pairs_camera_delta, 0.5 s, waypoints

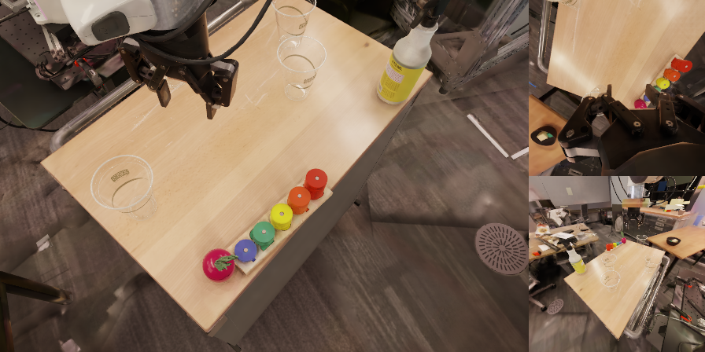R -105 -97 495, -6 43 90, 96 28 -7, 65. Camera 601, 1 -45 -89

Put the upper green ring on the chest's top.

position x=+91 y=+100 z=-20 rotation rx=-2.2 ry=+13.9 rz=+23.2 grip=-3
